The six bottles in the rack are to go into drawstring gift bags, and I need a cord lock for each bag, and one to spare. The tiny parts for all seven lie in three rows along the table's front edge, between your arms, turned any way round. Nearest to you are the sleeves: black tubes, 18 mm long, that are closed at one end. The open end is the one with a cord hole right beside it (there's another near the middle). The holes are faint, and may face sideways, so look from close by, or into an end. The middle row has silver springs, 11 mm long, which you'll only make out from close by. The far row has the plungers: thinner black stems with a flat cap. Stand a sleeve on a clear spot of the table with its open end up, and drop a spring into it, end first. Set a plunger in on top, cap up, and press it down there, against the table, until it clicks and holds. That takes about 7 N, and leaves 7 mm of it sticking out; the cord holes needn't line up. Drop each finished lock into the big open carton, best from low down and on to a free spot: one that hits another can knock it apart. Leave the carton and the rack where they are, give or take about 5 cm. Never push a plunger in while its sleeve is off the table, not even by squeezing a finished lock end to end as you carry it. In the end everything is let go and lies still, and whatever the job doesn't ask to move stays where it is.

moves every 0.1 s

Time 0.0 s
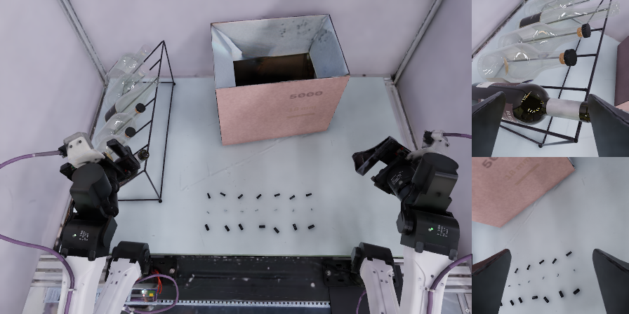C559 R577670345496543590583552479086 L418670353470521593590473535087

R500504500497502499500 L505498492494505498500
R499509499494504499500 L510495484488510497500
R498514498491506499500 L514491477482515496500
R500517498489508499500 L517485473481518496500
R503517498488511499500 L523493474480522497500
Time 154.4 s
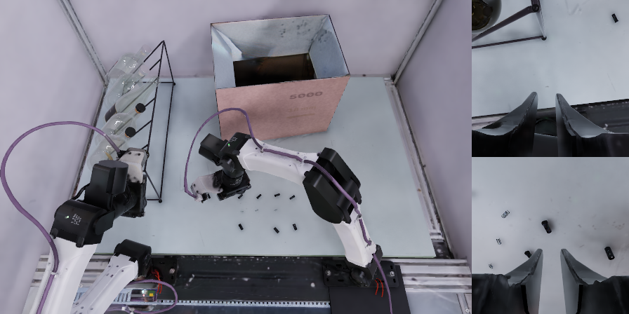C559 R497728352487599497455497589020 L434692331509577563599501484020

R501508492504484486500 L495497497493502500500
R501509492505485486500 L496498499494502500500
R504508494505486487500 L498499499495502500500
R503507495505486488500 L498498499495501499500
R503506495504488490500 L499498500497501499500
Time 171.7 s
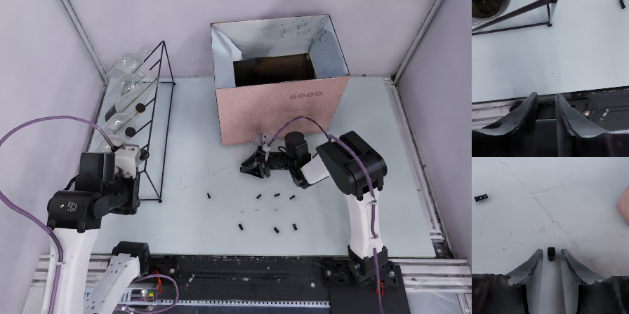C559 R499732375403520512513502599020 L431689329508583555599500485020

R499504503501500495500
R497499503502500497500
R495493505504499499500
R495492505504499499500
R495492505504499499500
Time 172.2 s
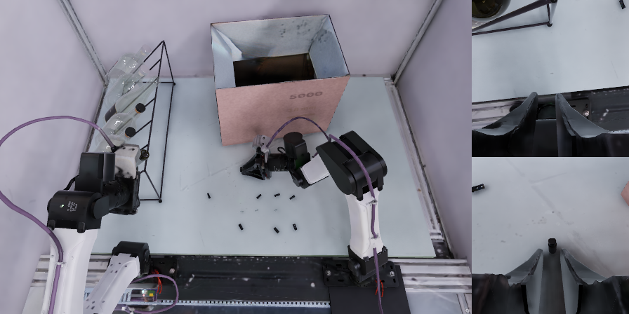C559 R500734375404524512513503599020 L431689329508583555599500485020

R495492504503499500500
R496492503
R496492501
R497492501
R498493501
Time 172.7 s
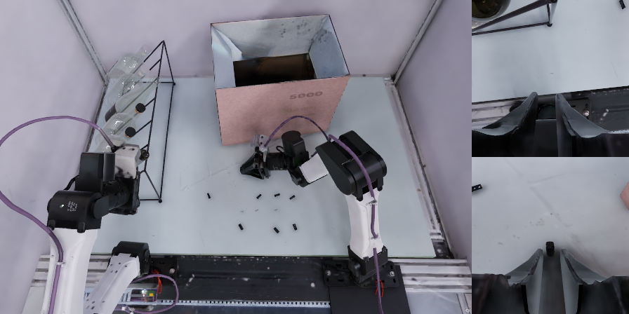C559 R499734376404525512513502599020 L431689329508583555599500485020

R499493501
R499493502
R499495501
R499497501
hold
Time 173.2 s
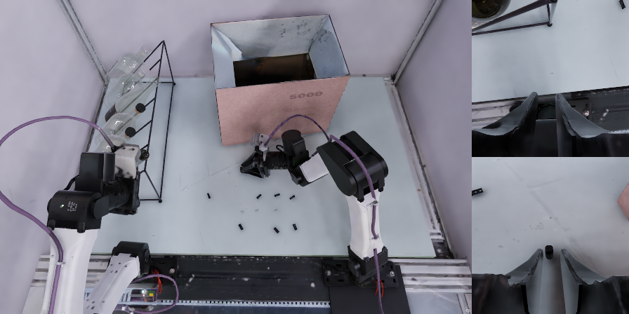C559 R498733376404524512512501599020 L431689329508583555599500485020

hold
hold
R500499500501500500487 L504504500498498500500
R500499500501500500487 L509509499495495501500
R500500500500500500491 L519511499493493501500
L524514499492490501500
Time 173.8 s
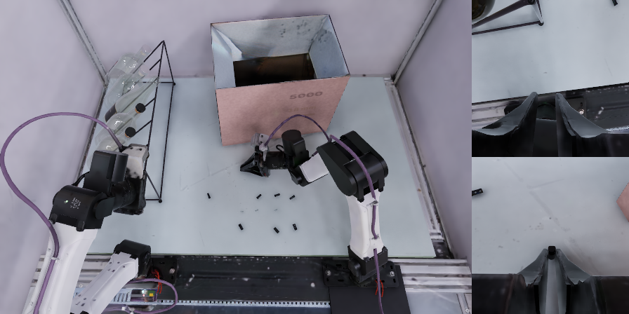C559 R498733376404524512512501599008 L436690329510585552598499482020

R503489500 L529516499491485501500
R506479499 L531516499491481501500
R506479499 L521512500493481502500
R509473500499502499500 L517511501495481501500
R512473501496505497500 L516507502497482501500
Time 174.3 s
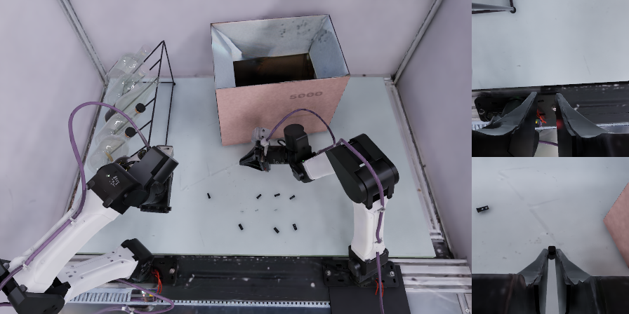C559 R498722377403521513512496599008 L449696329503591541600500493020

R514471503494507496500 L521507501497485500500
R512480503494507496500 L516503501499489500500
R513480508494509495500 L516503503499488499500
R515482510492511494500 L519502504499489499500
R517477511491514493500 L524503505499489498500
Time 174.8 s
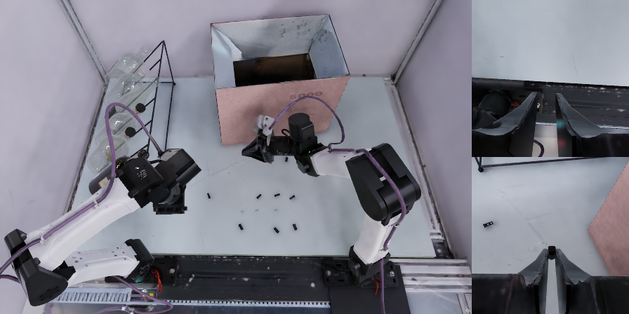C559 R500710378404523518517495598008 L455700328498594535600501503020

R515480510492512494500 L522501505500491498500
R515477511492513495500 L522503505499491497500
R516480511490514494500 L524503504498491497500
R518479512489516493500 L528505504497491497500
R516483510490513494500 L524504502497492497500
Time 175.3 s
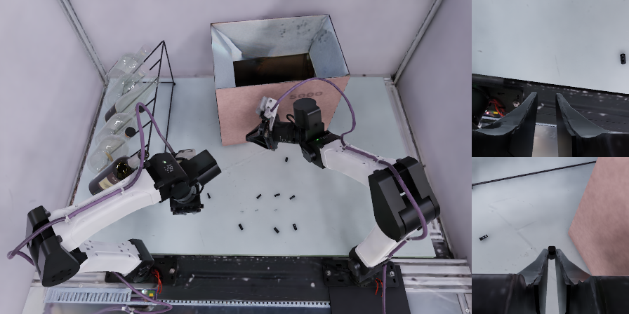C559 R503695381408526529529495596008 L464704328494595530599502511020

R517480511491514495500 L525504501497492496500
R517481511490514495500 L526504500496492495500
R519478513489516494500 L530506500495491495500
R516482511490513495500 L525505500496493496500
R517479511491514495500 L525505499495493496500
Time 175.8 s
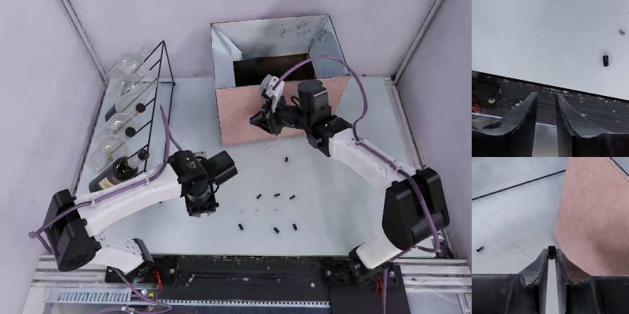C559 R506679386414529541541495591008 L473709328494597523598502520020

R518481511490514495500 L526505499495492496500
R519477514489516495500 L530506499494492496500
R517483512491513495500 L525506499495493496500
R517483514491514495500 L525505498495493496500
R518487516489514495500 L526505498495493496500
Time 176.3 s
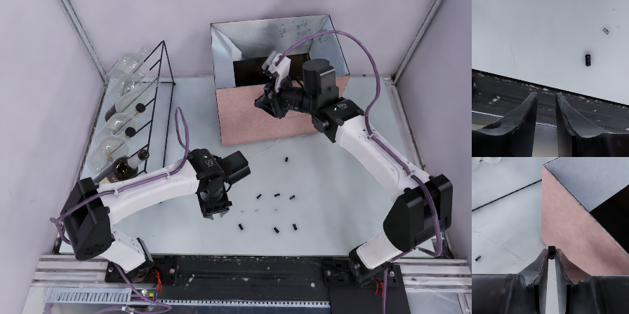C559 R510664389420532551552495585008 L482713328495599516596501527020

R518482521489516495500 L530507498494492496500
R515492520489514495500 L524506498495493497500
R515504528487514494500 L524506498495493496500
R515514535485515494500 L526505498494493496500
R516512544485517494500 L531507498493492495500
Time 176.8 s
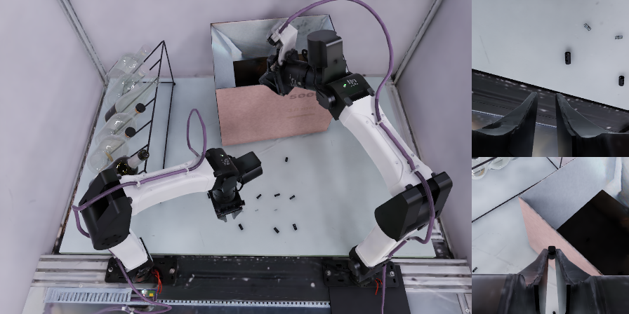C559 R513649397427533560562495578008 L491717328497599509594500535020

R515516536487515495500 L525505497495494496500
R515521536488514495500 L524506496495493496500
R514526539488514495500 L525504496494493496500
R514525550489515496500 L530507498493492496500
R513528543489513496500 L524506498494494497500
